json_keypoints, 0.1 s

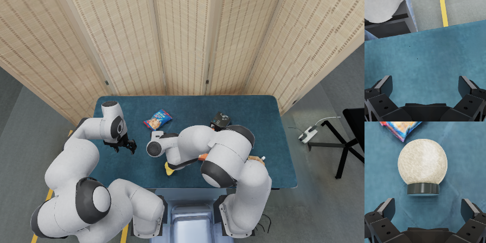R 349 184 101, 42 3 -91, 3 -100 -2, 85. L 269 370 209, -36 -1 -93, 17 98 -7, 85. Camera -122 25 1242, 49 2 -87, 0 -100 -2
{"right": {"points": [298.4, 180.5, 209.8, 347.2, 236.6, 102.1, 350.5, 131.9, 100.0]}, "left": {"points": [312.5, 370.8, 320.9, 278.4, 421.6, 205.1, 260.3, 318.5, 212.8]}}

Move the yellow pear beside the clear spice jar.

{"right": {"points": [288.6, 187.1, 193.7, 343.3, 243.5, 88.9, 349.2, 138.8, 88.1]}, "left": {"points": [312.5, 370.7, 320.8, 278.7, 420.8, 204.6, 260.4, 317.8, 212.9]}}
